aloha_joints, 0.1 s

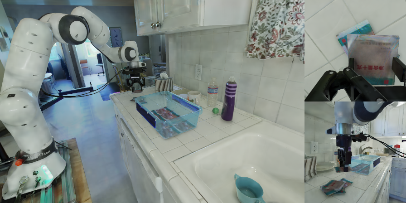R joints 7 28 21 -97 -15 122 -17, 608 270 94, 1 -5 -100, -78 63 -4, 64. Camera 156 -695 438, 47 79 -38, 84 -53 -7
[0.114, 0.482, 0.373, -1.691, -0.259, 2.123, -0.298, 0.73]

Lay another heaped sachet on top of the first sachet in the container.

[0.102, 0.455, 0.385, -1.720, -0.220, 2.103, -0.289, 0.62]
